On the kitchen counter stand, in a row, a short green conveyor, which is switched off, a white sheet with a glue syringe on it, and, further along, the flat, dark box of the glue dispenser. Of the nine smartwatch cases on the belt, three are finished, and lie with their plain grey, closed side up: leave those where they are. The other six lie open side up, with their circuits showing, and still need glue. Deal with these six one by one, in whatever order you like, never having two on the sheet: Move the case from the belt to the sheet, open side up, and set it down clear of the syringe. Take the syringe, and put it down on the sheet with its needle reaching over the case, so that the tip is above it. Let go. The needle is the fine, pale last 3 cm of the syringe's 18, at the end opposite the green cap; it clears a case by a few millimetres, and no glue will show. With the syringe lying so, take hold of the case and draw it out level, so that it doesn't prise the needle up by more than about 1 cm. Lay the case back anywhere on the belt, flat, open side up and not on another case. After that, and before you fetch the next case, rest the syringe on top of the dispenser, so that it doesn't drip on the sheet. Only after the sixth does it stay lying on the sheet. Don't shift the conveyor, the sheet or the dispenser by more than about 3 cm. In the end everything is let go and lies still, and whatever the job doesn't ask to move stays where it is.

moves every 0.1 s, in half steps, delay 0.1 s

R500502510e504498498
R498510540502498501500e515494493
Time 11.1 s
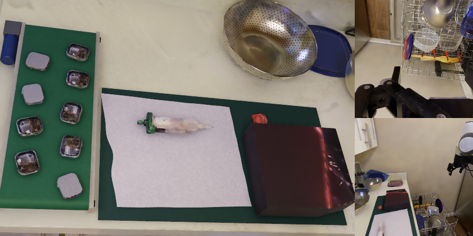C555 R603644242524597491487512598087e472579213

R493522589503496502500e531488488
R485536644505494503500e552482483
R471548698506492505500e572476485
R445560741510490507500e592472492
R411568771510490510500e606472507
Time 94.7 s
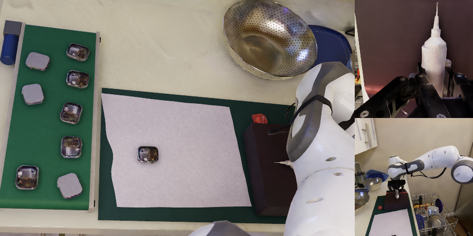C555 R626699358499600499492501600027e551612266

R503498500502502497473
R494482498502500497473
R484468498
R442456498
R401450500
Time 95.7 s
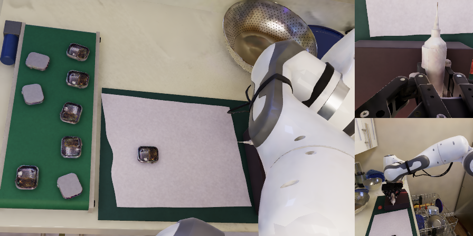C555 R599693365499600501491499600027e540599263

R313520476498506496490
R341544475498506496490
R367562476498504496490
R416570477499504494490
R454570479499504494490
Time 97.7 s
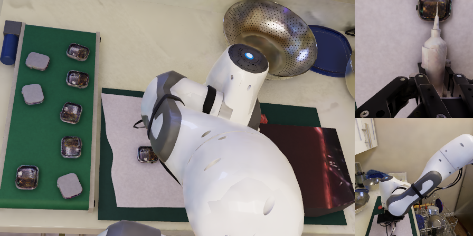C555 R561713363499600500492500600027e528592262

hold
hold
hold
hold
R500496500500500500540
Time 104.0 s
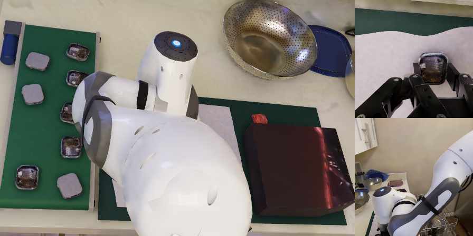C555 R531711363499600501487499599039e518587259

R378396479498508499490
R344414481497510500490
R320446484497510500490
R312472484496510502490
R331494485496510502490
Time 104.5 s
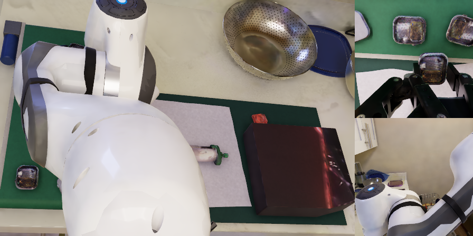C555 R506696364501600502488498599039e511582253

R356506488497510500490
R393516492496510499490
R421526497496508499490
R450532501496508499490
R467534506498508499490
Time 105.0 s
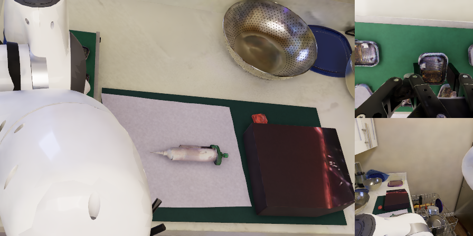C555 R481698362500600500489500599039e505582254

R481530509500506500490
R487526508500506500490
R490518507500506500490
R491514509503506500490
R491508509503506500490
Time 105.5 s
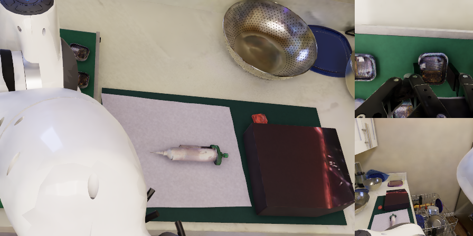C555 R479703361500600499489501599039e505584257

R491504506503506500490
R492502504501506498490
R492500504501506498490
R492500504501506498490
R492500504500506500490
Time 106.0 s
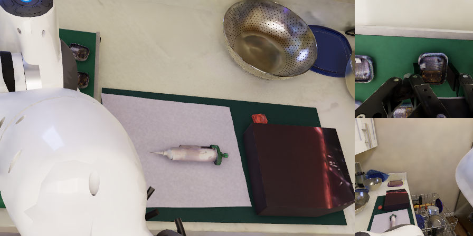C555 R479704362500600500490500599039e505585258

R493500503
R498500503
hold
hold
hold
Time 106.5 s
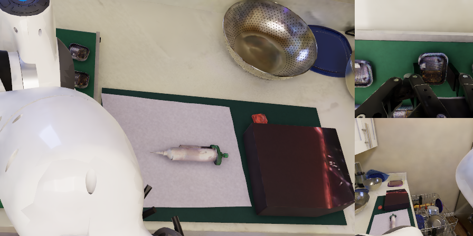C555 R478704362500600500492500600039e505585258

hold
hold
R498496499500500500540
R498494499500500500540
R507482497500500500540
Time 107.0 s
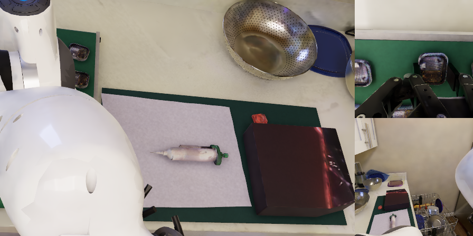C555 R478704363500600500492500600043e505585258

R515472496500500500540
R552468496500500500532
R587466491497500500522
R633472487497498500513
R660480482
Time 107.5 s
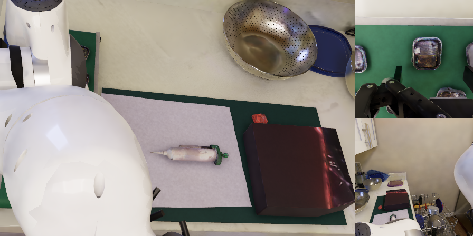C555 R485701365501600501494499600085e506585258

R673490479496496502500
R672498473496494502500
R666502471498494503500
R661502475497494505500
R658504478498494506500
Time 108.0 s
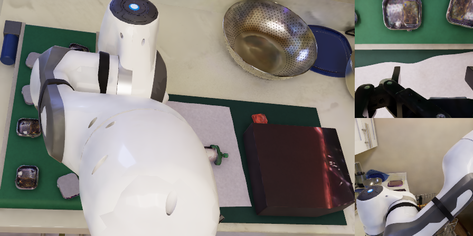C555 R519701365502600500494500600087e514584256

R658504485499494504500
R652510494499494504500
R645518501500494507500
R615524504500494507500
R593530505500494507500
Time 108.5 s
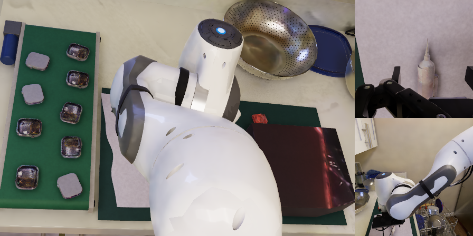C555 R551702362503600500494500600087e521586256

R555532505500494507500
R530530507500494507500
R511526508501496506500
R503522507502496504500
R501512506502496504500
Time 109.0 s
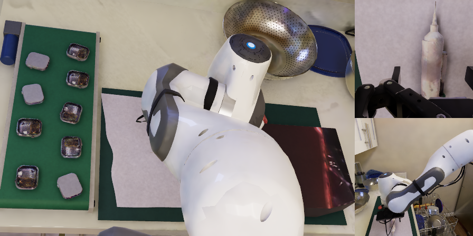C555 R562708362502600499493501600087e527590260

R500506503502496504500
R500500503502496504500
R500498503503496502500
R500498503502496504500
R499500502502496504500
hold
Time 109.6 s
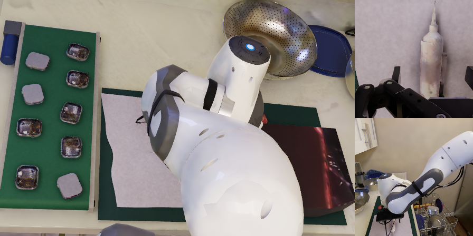C555 R562709363501600499493501600087e527591261

R498520499503498502460
R497540498502502501460
R495538497502502501460
R495528494499502502460
R496512492500502500460
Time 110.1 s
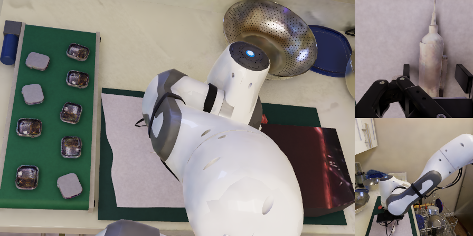C555 R562713364500600500492500600060e528592262

R497498493500502500460
R497494493500502500460
R497494493500502500464
R497494493500502500473
R497494493500502500473
